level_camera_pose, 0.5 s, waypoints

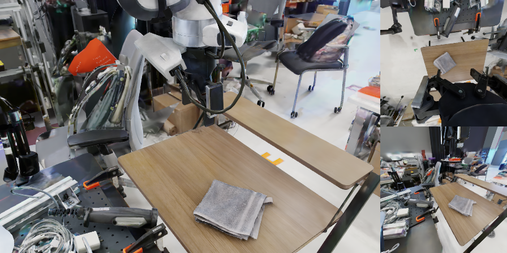R 16 324 572, 2 99 10, -51 -8 86, 90. Camera 686, 0 53 85, 100 0 0
R504581393502599510449492586090

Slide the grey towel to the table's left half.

R526627409500600503447497585090
